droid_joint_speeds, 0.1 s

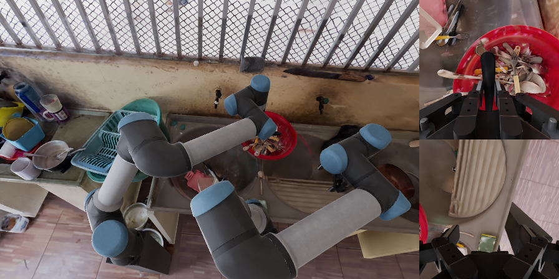R joints -239 -116 116 -88 -90 17, 267 -494 294, -2 3 -100, -97 -23 2, 85. L joints -233 -53 60 -103 -92 -120, 561 -238 221, 4 -10 -99, 91 -40 8, 16. Camera -118 -49 1072, 56 2 -83, 8 -100 2

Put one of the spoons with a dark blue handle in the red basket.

[0.00, 0.00, 0.00, 0.00, 0.00, 0.00, 0.00, 0.07, 0.73, -0.86, 0.27, -0.01, -0.77, 1.00]
